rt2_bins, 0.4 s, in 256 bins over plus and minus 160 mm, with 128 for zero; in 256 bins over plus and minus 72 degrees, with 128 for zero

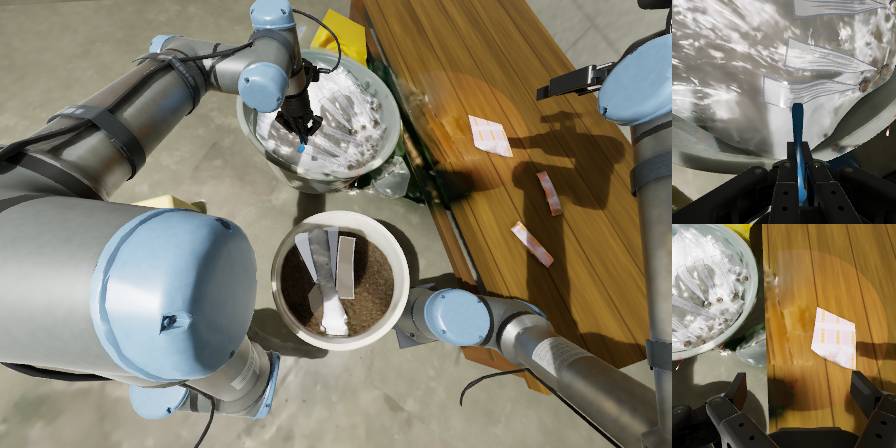R 378 -524 641, 51 -1 -86, 1 -100 1, 88. L 539 -39 377, -9 -13 -99, -41 -90 15, 6. Camera 71 1 972, 31 -13 -94, -18 -98 8

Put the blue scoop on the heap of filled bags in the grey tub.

0 128 128 128 128 128 128 0 204 134 90 126 126 125 255
